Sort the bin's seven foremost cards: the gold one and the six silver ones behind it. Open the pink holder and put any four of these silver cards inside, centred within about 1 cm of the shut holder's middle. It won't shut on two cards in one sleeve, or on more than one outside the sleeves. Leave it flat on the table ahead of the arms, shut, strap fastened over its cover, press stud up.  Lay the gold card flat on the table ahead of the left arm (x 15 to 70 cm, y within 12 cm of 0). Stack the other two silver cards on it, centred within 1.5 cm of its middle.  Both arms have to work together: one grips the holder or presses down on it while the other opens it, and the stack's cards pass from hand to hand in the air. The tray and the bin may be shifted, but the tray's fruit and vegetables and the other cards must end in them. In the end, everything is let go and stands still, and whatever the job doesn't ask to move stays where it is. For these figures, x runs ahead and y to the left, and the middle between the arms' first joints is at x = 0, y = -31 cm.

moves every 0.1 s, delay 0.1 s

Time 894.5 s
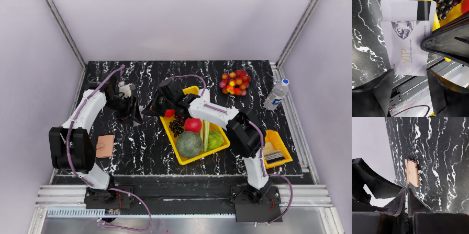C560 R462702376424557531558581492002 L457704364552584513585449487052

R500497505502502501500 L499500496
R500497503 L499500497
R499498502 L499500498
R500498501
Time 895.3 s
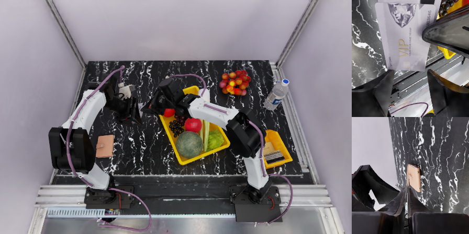C560 R462700379424554536556583494002 L457704362552585510585449488052

R503505496497500498499 L500500503
R503505496497499498499 L500500503
R503505496498499498499 L500500503
R503505496498499498499 L500500503
R503504497 L500500503
R502504497 L500500503
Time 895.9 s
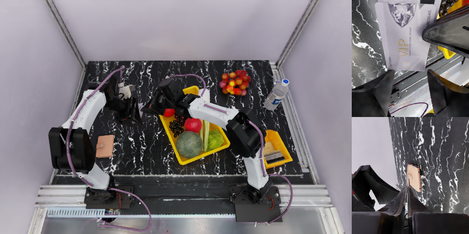C560 R462700379424554536556583494002 L457704362552585510585449488052

R502502498 L500500503
R501501498 L500500502
hold
hold
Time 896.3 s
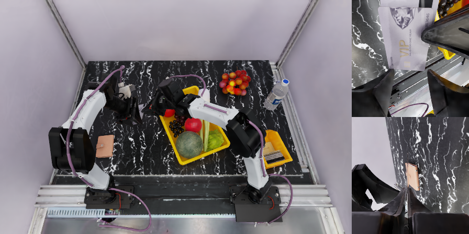C560 R462701378425556535557582492002 L457704363552585511585449488052

R499498500
R499498501
R500497501
R500497501
R500498501
R499498501
R500498501
R500498501 L500500499499500501507
R500498501 L500500499499500500507
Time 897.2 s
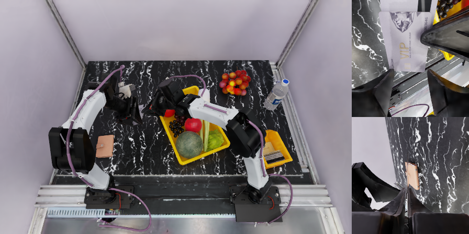C560 R462702377425556534557582492002 L457704363552584512585449487052

R500498501 L500500499499500500506
R499498501
R499498501
R499498501
R500498501 L500500500499500500510
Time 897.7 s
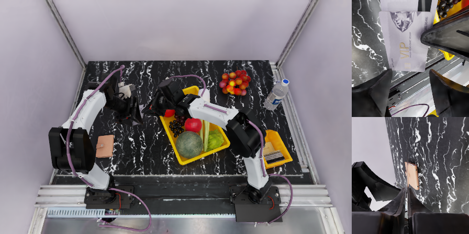C560 R462702377425556534557582493002 L457704363552585512585449487058

R500498501 L500500500500500500510
R500498501 L500500501500500500508
R499498501
R499498501
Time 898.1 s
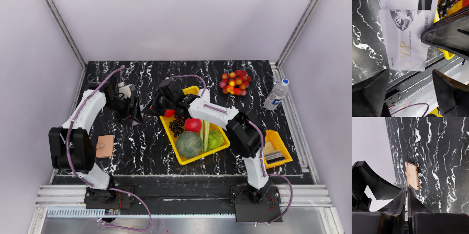C560 R462701378425556534557582493002 L457704363552585511585449488067

hold
L499498501
L497495501
L495494501
L494493500
L495497499
L497499498
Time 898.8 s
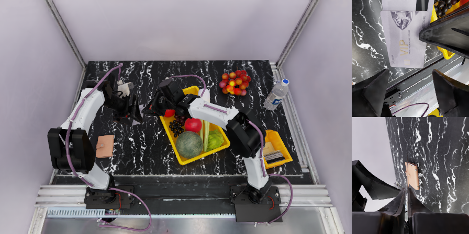C560 R462701378424556534557582493002 L455701364552584512585449487068

L499501498
L500502498
hold
hold
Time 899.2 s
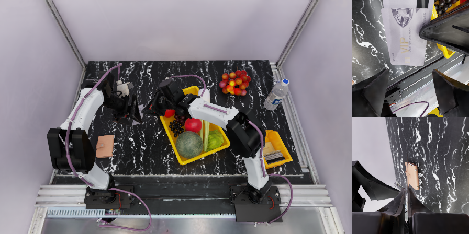C560 R462701378424556534557582493002 L455701363552585512585450487068

L500505503499500497500
L501508506499500495500
L502510507499500493500
L505510507501500492500
L508508504502501493500
L509509501501501495500
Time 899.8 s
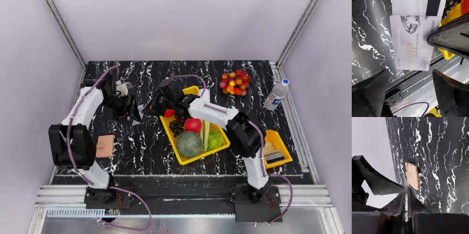C560 R462701378424556534557582493002 L454703365554583511584447489068

L508507499500501496500
L508506499500501497500
L507505498500501497494
L507505497499501497494
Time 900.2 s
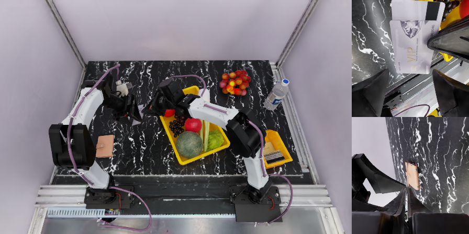C560 R462701378424556534557582493002 L454704366555582513583446488067

L507505497499501497495
L507505496499501497500
L506505497499501497500
L504503497
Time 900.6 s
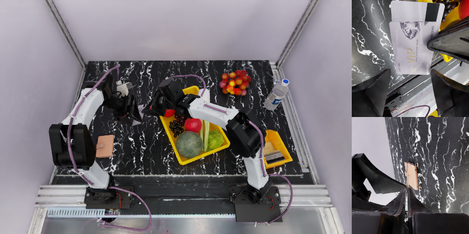C560 R462702377425557534558581493002 L455705366556582513583445487063

R499497501 L503502497499500499486
R498496502 L502501498499500499486
R498496501 L501501498499500500489
R498496501 L497503498499500503500
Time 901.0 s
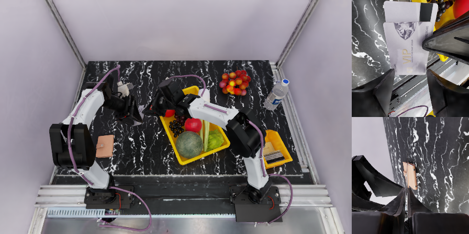C560 R463702377425557534559581493002 L457704366560579512580441487050

R498496501 L497503499499500503500
R498496501 L497503499499500503500
R498496501 L497503499499500503500
R498496501 L497503499499500503500
R498496501 L497503499499500503500
R498496501 L497502499
R498496501 L497502499
R498496501 L497502499
R498497501 L497502500
R498496501 L497502500
R498496501 L498502500
R498497501 L498502500
R498497501 L498501500
R498497501 L498501500
R498497501 L498501500
R498497501 L498501500
R499497501 L498502500500500501513
R499497501 L498501500500500501513
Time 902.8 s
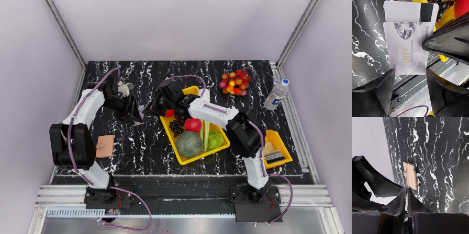C560 R463702377425557534559581493002 L457705366559580512581442487050

R498497501 L499501500500500501510
R498496500 L502499499
R498496500 L502498499
R498497501 L503498499
R498497501 L502499499
R499497501 L502499499
R498497501 L501499499500500498506
R498497501 L501500499500500498506
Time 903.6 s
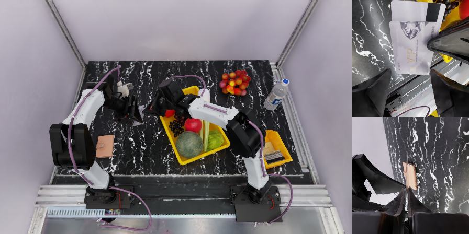C560 R463702377426558534559581493002 L455705366556582513583445488062

R498497500 L500500498500500497507
R498497501 L501499498500501497500
R499497501 L502499498500501496500
R499497501 L502499497500501496500
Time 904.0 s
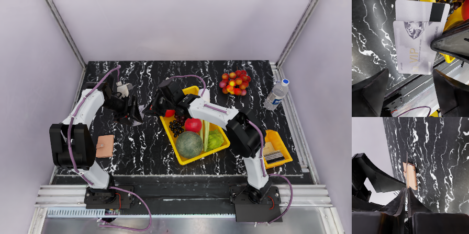C560 R463702377426557534559581493002 L455706366555583513583446488069

R499497501 L503499498500501496500
R498497500 L503499498500501496500
R498497500 L503499498500501496500
R498497500 L503499498500501496500
R499497501 L503499497500501496500
R499497501 L503499497500501496500
R499497501 L503499497500501496500
R498497500 L503499497499501496500
R498497500 L503499497499501496500
R498497500 L503499497499501496500
R499497501 L503499498500501496500
R499497501 L503499498500501496500
R499497501 L503499498500501496500
R498497500 L503499498500501496500
R498497500 L503499498500501496500
R499497501 L504498497500501496500
R499497501 L504498497499501496500
R499497501 L505497497499501496500
R499497501 L506497497500501496500
R499497501 L506496497500501496500
R499497501 L506496497500501496500
R498497500 L507498497500501496500
R498497501 L508500497500501496500
R499497501 L510502497500501496500
R499497501 L511503496499501496500
R499497501 L511503496499501496500
R498497500 L510503496499501496500
R498497501 L510503495499501496500
R498497501 L510503495499501496500
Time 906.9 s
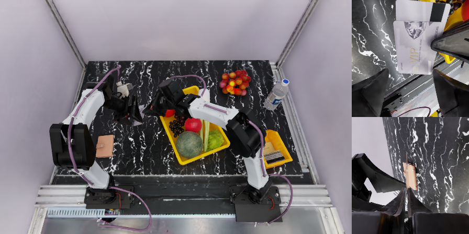C560 R463702378426558534559581492002 L455706366555582513583446488069

R498497501 L509503495499501496500
R498497501 L509502495499501496500
R498496501 L509502495499501496500
R498496501 L509502495499501496500
R498496501 L509502495499501496500
R498496501 L509502495499501496500
R498496501 L509502495499502496500
R498496501 L509502495499502496500
R498496501 L509502495499502496500
R498496501 L509502496499502496500
R498496501 L509502495499502496500
R498496501 L507500496499502497500
R498496501 L504498496499502496500
R498497501 L502496496499502496500
R498496501 L500493497499502497500
R498496501 L499491498500502496505
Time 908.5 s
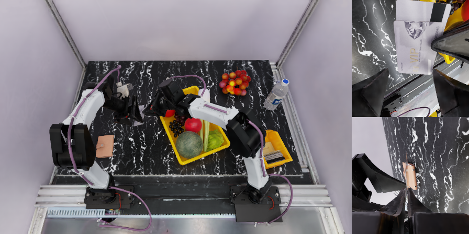C560 R463703377426558534559580492002 L455706366555582513583446489069

R499497502 L497489499500501496505
R500499502 L498488499500501496506
R501501502 L499486499500501496500
R502503502 L500488498500502495500
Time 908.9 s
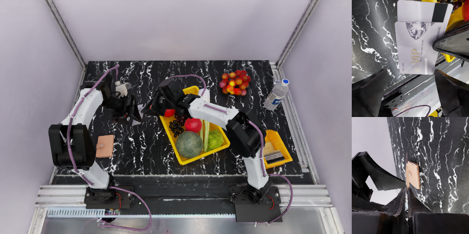C560 R462701377423555533556583493002 L453705366554583513584447489074

R504505502500502497499 L502490498500501495500
R505507501500502496499 L504492497499501494500
R505507502500502496499 L505492498500501494500
R505507502500502496499 L505492498500501494500
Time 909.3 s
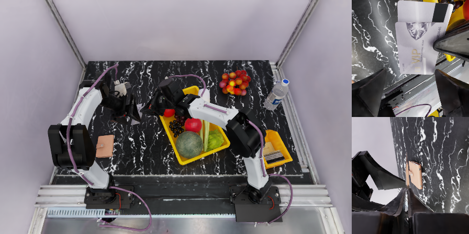C560 R461700377422554533555583494002 L452704366553584513585448488075

R505507502500502496499 L505492498500501494500
R505507501500501496499 L505492499500501494500
R505506502500501496499 L505492499500501494500
R506506502500501496499 L506493499500501494500
R506508500499501496499 L505494502501500496500
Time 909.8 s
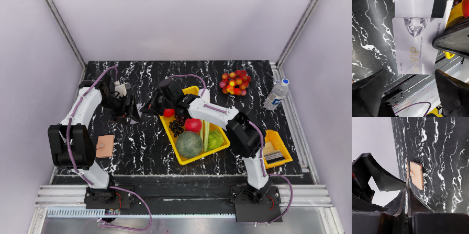C560 R460698378422552535554584494002 L453703364555583510583446488075

R507517496497500494499 L503494507503500497500
R506523495496499494499 L501496508504499499500
R506524495496499494499 L500497507504499500500
R505523495496498494499 L499499506503499501500
